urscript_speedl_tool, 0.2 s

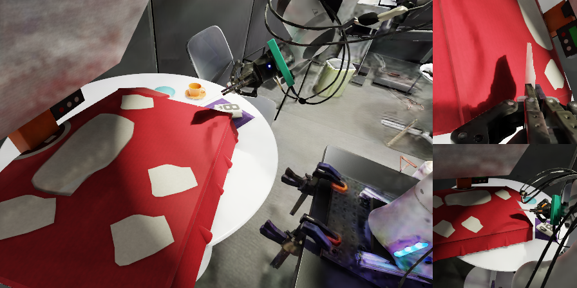R 62 341 603, -83 47 -31, -56 -70 43, 1. Camera 526, 7 69 72, 100 -10 0

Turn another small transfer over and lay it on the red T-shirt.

speedl(in_tool([0.050, 0.053, 0.075, -0.02, 0.07, 1.68]), a=5)
rq_move(255)
